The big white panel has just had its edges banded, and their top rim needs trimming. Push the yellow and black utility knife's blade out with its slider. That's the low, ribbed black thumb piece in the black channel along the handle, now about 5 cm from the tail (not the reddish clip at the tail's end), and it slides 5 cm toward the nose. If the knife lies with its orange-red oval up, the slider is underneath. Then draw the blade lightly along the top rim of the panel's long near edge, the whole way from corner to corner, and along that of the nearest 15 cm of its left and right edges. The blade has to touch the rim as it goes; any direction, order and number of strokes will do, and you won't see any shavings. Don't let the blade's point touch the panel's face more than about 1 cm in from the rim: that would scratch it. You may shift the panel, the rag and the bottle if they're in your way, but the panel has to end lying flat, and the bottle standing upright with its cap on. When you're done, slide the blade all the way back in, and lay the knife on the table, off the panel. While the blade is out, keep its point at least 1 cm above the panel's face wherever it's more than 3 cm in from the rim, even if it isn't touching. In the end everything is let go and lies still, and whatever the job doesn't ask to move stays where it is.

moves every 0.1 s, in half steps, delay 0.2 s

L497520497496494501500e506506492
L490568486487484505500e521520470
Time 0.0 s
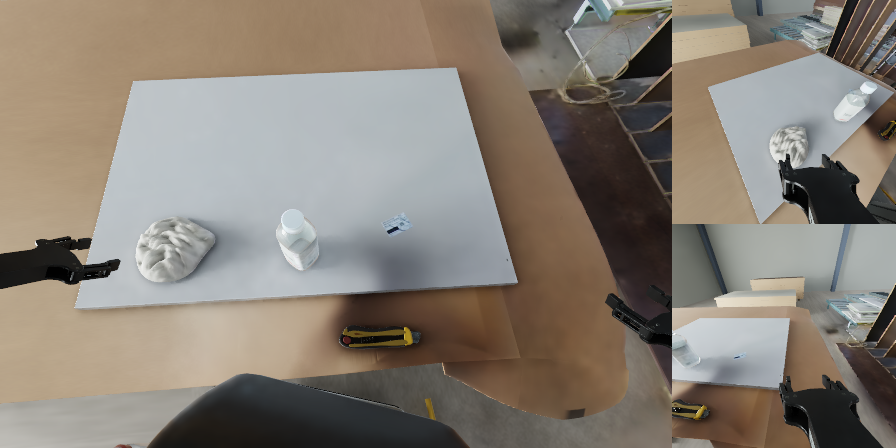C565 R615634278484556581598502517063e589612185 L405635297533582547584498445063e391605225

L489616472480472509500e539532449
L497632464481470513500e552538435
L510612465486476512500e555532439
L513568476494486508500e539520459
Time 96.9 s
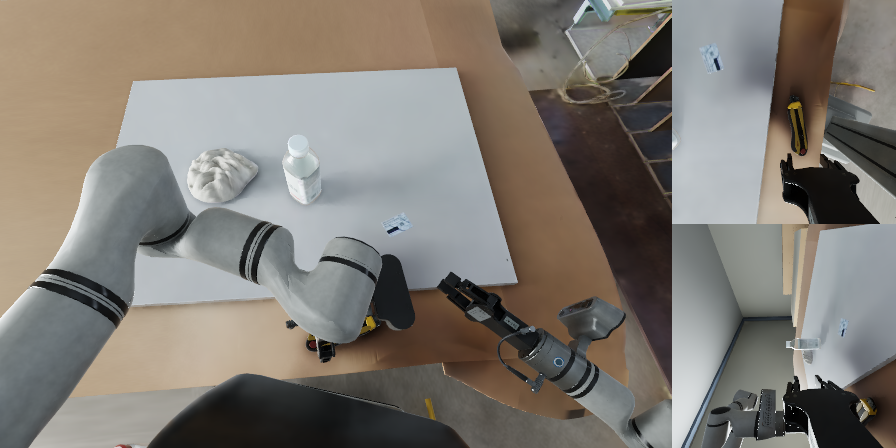C565 R545637285424500565500600500034e599605190 L494663268489599498516500401057e454581288

hold
hold
hold
hold
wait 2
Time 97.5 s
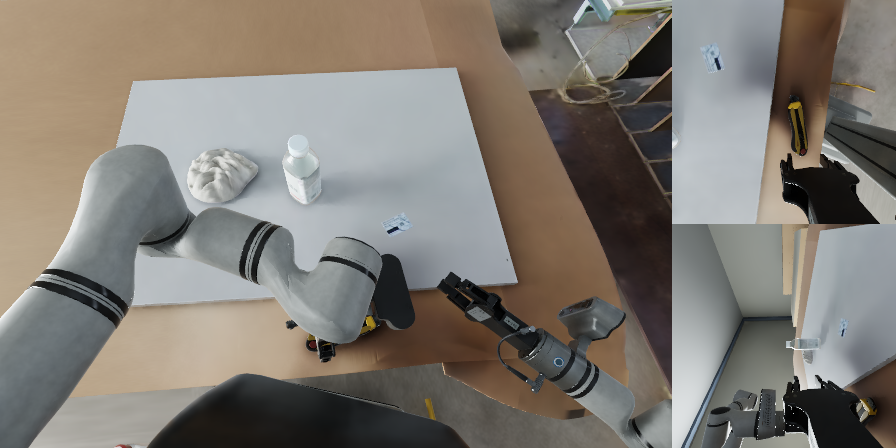C565 R545637285424500565500600500034e599605190 L494662268489599498516500401057e454580288

hold
hold
hold
hold
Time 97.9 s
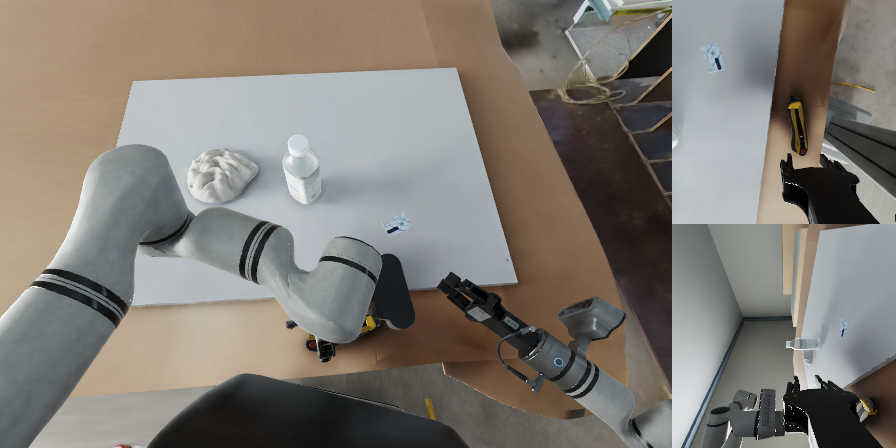C565 R545637285424500565500600500034e599605190 L494662268489599498517500401057e454580288

done
